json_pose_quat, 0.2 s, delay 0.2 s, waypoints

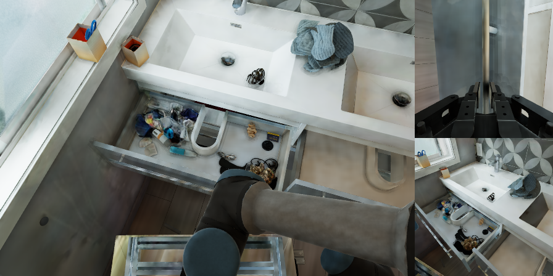R 280 -401 -109, 79 9 -61, 61 0 79, 15. Camera -12 -7 814, 41 15 -90, 31 -95 -2
{"arm": {"position": [0.280, -0.401, -0.109], "rotation": [0.283, 0.621, 0.646, 0.342], "gripper": 0.015}}

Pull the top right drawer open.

{"arm": {"position": [0.272, -0.400, -0.108], "rotation": [0.281, 0.622, 0.647, 0.339]}}
